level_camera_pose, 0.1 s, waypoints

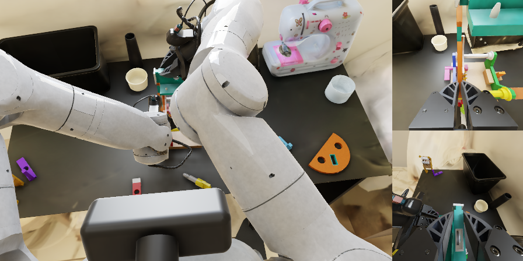R -83 607 548, -72 70 2, -5 -7 100, 19. L -106 740 480, -3 75 66, 100 0 5, 8. Camera 856, 0 86 51, 100 0 0
R479652387428570502495493600019 L473685370497575566600500505008

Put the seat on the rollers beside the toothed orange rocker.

R479653387428569502495493600000 L473685370497575566600500505000
